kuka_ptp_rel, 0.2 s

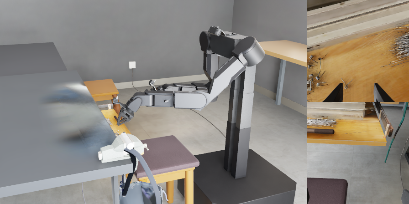R joints 5 5 -1 -106 -4 1 31, 439 -231 58, 94 0 -35, 1 -100 2, 99. L joints 48 7 -25 44 14 5 -52, 664 9 44, 60 -18 -78, -30 -95 0, 33. Camera 1087 1681 787, -33 -88 -34, -94 35 0

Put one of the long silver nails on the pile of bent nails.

L: PTP_REL {A1 0.33, A2 -0.03, A3 -0.13, A4 -1.51, A5 -0.13, A6 -0.30, A7 1.11}
L: GRIP(32.1)
